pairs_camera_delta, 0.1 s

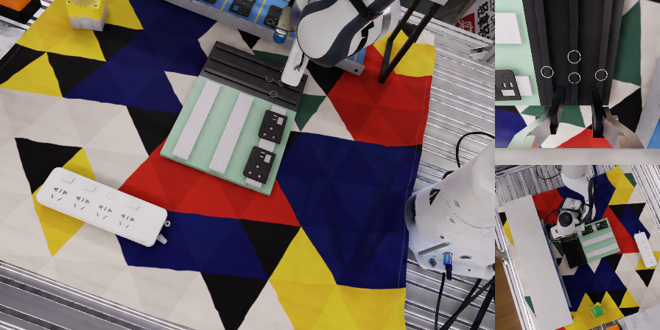R 94 -201 921, -18 45 87, 30 -82 49, 28. Camera 743, 18 -45 -87

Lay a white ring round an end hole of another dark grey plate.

position x=-2 y=-1 z=-1 rotation rx=+0.0 ry=+0.0 rz=-0.1 grip=-1
